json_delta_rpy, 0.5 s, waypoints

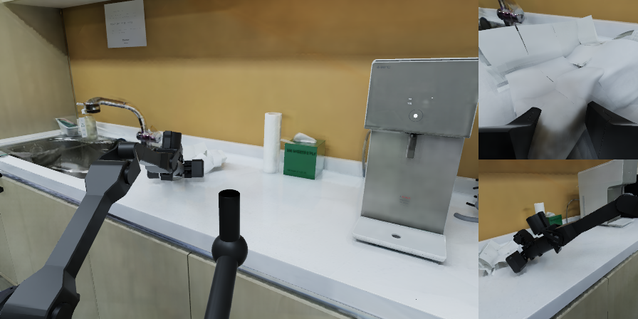R 640 317 15, 76 50 -42, 55 -83 1, 35. Camera -128 -426 381, 81 51 -29, 54 -84 0

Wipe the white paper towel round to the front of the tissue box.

{"arm": {"position": {"x": -1.9, "y": 13.2, "z": -3.2}, "rotation": {"roll": 0.2, "pitch": 0.5, "yaw": 0.7}, "grip": 0.42}}
